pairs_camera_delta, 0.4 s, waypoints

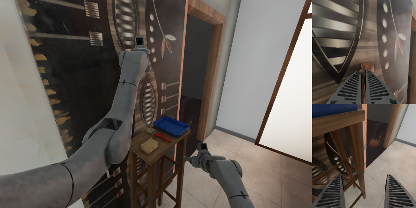R 249 360 838, -2 31 95, 100 2 1, 119. L -106 -293 791, -15 -37 92, 99 -5 14, 10. Base. Camera 266, 0 -93 -37

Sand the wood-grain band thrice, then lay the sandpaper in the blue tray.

R: rotation rx=-0.1 ry=+0.0 rz=+0.0 grip=-1 | L: position x=+10 y=+44 z=+29 rotation rx=+0.6 ry=+0.0 rz=+0.0 grip=-10 | base forward=+0 left=+0 turn_left=+0.0
